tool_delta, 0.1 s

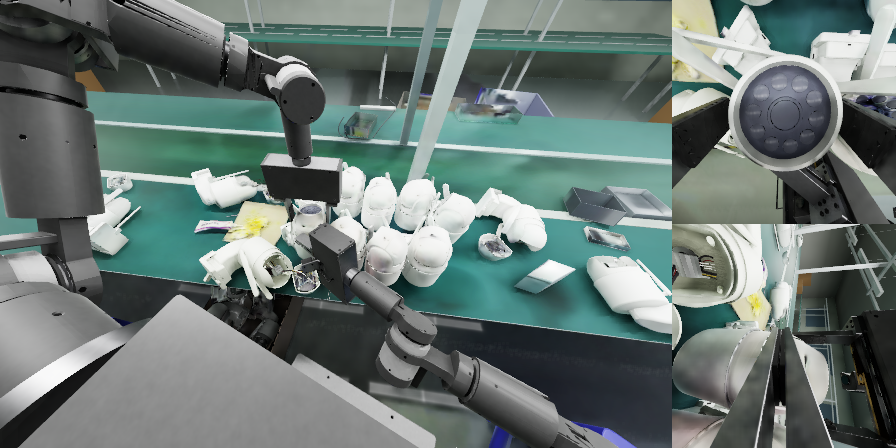R -77 424 334, -67 20 71, -13 -98 16, 0. L -63 410 394, 2 100 1, 99 -2 -16, 85. Base. Head 27 48. Camera 586, 0 74 67, 100 0 0

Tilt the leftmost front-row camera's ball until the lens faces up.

R499495500501499499500 L500500500500500500459 B500500500
